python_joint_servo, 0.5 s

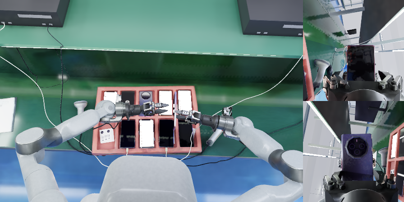R joints 15 29 -89 74 125 -34 -69, 487 -145 261, 17 99 2, 17 -1 -99, 77. L joints -1 -56 62 -72 -130 31 37, 513 -106 265, 10 -99 2, -16 0 99, 88. Camera -6 -39 1314, 47 0 -88, 4 -100 1
right.servo_j([0.259, 0.499, -1.552, 1.292, 2.188, -0.598, -1.201])
right.gripper.move(0.077)
left.servo_j([-0.022, -0.978, 1.085, -1.264, -2.267, 0.549, 0.638])
left.gripper.move(0.088)

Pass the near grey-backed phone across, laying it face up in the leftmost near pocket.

right.gripper.move(0.037)
left.servo_j([-0.034, -1.036, 1.089, -1.227, -2.278, 0.574, 0.620])
left.gripper.move(0.089)
